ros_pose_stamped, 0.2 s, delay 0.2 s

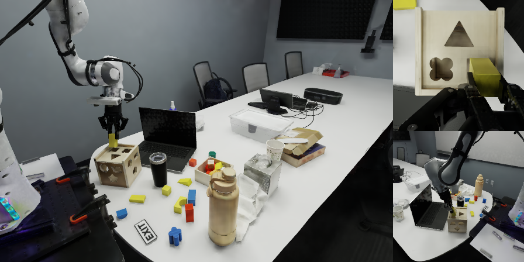R 375 247 194, -24 -20 -95, -64 77 0, 29. Camera 118 -656 629, 58 69 -44, 76 -64 -2
pose: {position: {x: 0.3752, y: 0.2475, z: 0.1942}, orientation: {x: 0.338, y: -0.928, z: 0.054, w: 0.150}}
gripper: {position: 0.0289}

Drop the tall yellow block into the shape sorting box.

pose: {position: {x: 0.3789, y: 0.2511, z: 0.1810}, orientation: {x: 0.339, y: -0.929, z: 0.050, w: 0.138}}
gripper: {position: 0.0000}
